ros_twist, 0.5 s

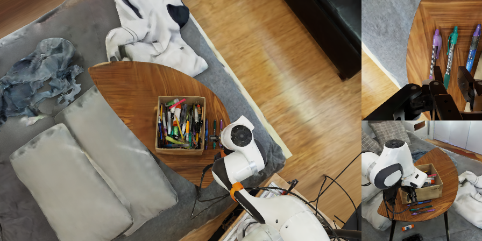R 364 -191 106, 14 -10 -98, 74 67 4, 19. Camera 298 149 1503, 17 -19 -97, -74 -67 0

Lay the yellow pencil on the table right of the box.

twist: {linear: {x: 0.185, y: 0.103, z: 0.017}, angular: {x: -0.10, y: -0.07, z: 0.43}}
gripper: {position: 0.018}
